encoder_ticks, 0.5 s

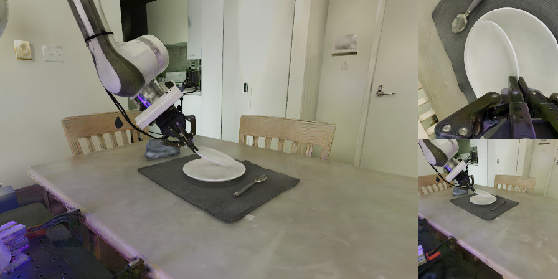R joints 49 20 -37 -138 -83 160 43, 525 58 97, 46 -42 -78, -60 51 -62, 4. Camera 30 -423 296, 74 63 -24, 65 -76 0
2600,2275,1630,473,1107,3869,2539,4

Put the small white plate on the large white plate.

2593,2285,1628,484,1091,3897,2537,0
